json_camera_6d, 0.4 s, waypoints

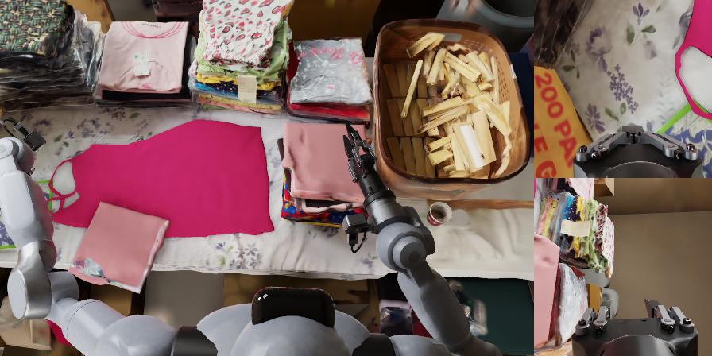R 185 -103 1011, -28 -83 49, -2 -50 -86, 46. L -739 -35 1319, -42 5 91, 65 71 27, 0. Camera 1248, 1 -42 -91
{"right": {"position": [0.185, -0.103, 1.011], "rotation": [-0.961, 0.249, -0.122, -0.020, -0.503, -0.864], "gripper": 0.046}, "left": {"position": [-0.739, -0.035, 1.319], "rotation": [0.629, -0.703, 0.331, 0.653, 0.709, 0.265], "gripper": 0.000}}

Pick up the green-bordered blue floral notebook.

{"right": {"position": [0.185, -0.103, 1.011], "rotation": [-0.961, 0.248, -0.124, -0.019, -0.504, -0.864], "gripper": 0.046}, "left": {"position": [-0.739, -0.021, 1.343], "rotation": [0.627, -0.704, 0.332, 0.657, 0.708, 0.260], "gripper": 0.000}}
